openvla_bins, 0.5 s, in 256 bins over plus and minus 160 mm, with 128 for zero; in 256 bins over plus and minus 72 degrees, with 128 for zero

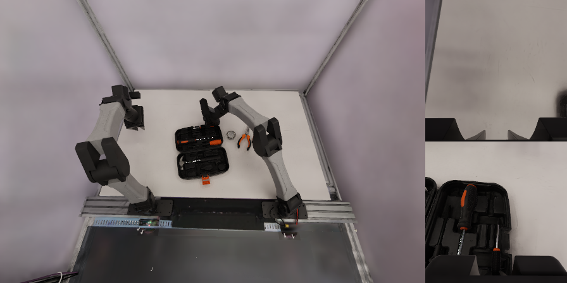R -30 -87 956, -72 43 55, -21 -89 41, 9. L -359 -62 859, -4 11 99, 99 -11 6, 30. Camera 843, 0 -49 -87

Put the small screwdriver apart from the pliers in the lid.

128 128 128 128 128 128 13 128 128 128 128 128 128 104
